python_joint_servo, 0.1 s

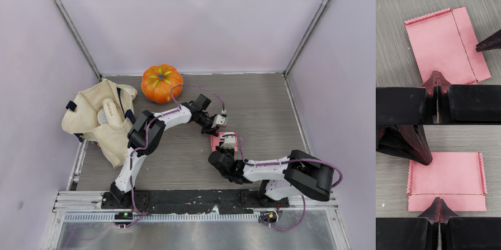R joints 63 77 19 12 56 38, 230 -141 51, 91 -3 -40, -2 -100 4, 0. L joints -42 131 96 -26 49 53, 305 -120 45, -27 -77 -57, -95 33 1, 0. Camera -168 12 962, 50 1 -87, -1 -100 -2
right.servo_j([1.093, 1.336, 0.328, 0.212, 0.974, 0.660])
right.gripper.move(0.000)
left.servo_j([-0.729, 2.281, 1.683, -0.457, 0.849, 0.924])
left.gripper.move(0.000)

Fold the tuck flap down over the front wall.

right.servo_j([1.076, 1.331, 0.280, 0.302, 0.922, 0.624])
